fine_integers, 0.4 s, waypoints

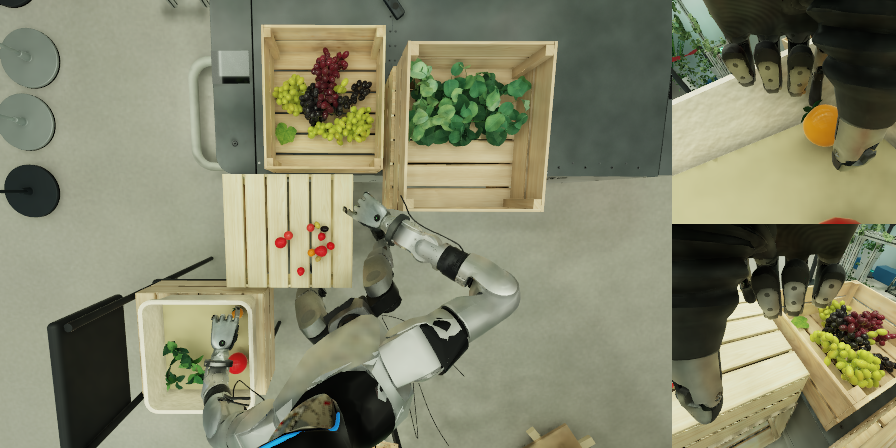R 171 -209 274, -12 20 -97, 93 38 -3, 82, tips -9 42 142, -4 152 140, -20 81 88, -31 82 80, -48 89 77. L 121 310 190, 5 -5 -100, 78 -62 7, 53, tips 3 60 144, 2 129 144, 11 84 89, 24 88 82, 39 94 78. Camera 252 -172 987, -8 6 -99, -56 -83 0
17124,-20875,27413,-16348,-24263,-1567,8200,-943,4202,14150,-357,15206,13992,-1990,8077,8833,-3095,8246,8035,-4810,8925,7663,12111,31012,19000,27676,13391,378,5312,273,5974,14392,186,12896,14405,1072,8434,8935,2403,8755,8242,3933,9430,7838

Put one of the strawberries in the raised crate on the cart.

17223,-16867,25446,-14363,-25920,-916,8200,-947,4202,14150,-357,15207,13991,-1990,8077,8833,-3096,8244,8038,-4811,8925,7664,12015,32300,24420,28008,12541,79,5704,284,6011,14388,198,12855,14403,1072,8434,8935,2403,8755,8242,3934,9430,7840
